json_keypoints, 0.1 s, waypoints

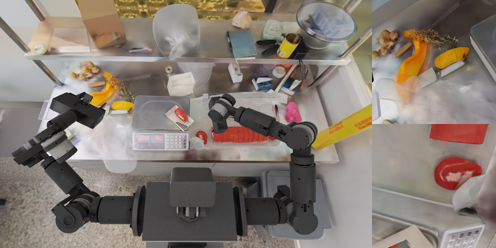R 424 -131 180, 15 4 -99, -97 -18 -15, 86. L 422 406 386, 75 -2 -66, -33 -88 -35, 86. Camera -3 25 1098, 41 -2 -91, 1 -100 2
{"right": {"points": [406.5, -136.3, 298.3, 475.9, -121.9, 188.0, 372.9, -140.6, 171.6]}, "left": {"points": [331.6, 408.6, 465.3, 404.5, 359.9, 367.7, 439.3, 452.8, 405.0]}}

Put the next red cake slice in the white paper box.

{"right": {"points": [400.6, -163.0, 268.9, 467.1, -157.3, 156.0, 362.2, -165.4, 143.5]}, "left": {"points": [331.6, 408.7, 465.3, 404.5, 360.0, 367.7, 439.4, 452.9, 405.0]}}
